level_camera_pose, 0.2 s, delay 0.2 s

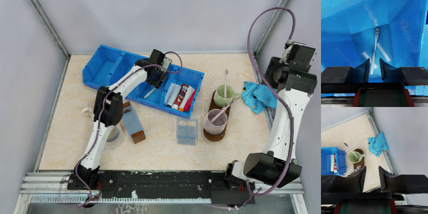R 408 649 468, 28 69 67, 92 0 -38, 42. L -47 920 655, 21 88 43, 83 7 -55, 32. Camera 964, -2 87 49, 100 3 0
R602662367528569567592500462042 L488730414521588543583507445032

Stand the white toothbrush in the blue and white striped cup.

L487736414523588542582506443031
